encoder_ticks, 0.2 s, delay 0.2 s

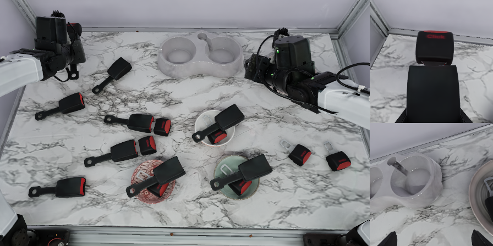R joints 25 105 69 -3 8 31, 473 -208 135, 76 20 -62, -2 -94 -33, 77. L joints -7 120 84 -6 -17 -11, 561 371 109, 75 20 -63, 21 -98 -6, 49. Camera 1 -6 720, 44 2 -90, 1 -100 -1
2333,3246,2832,2018,2138,2399,77,1963,3412,3001,1980,1853,1921,49

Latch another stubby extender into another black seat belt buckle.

2192,3312,2849,2013,2059,2070,80,2021,3553,3082,1973,1776,1748,5
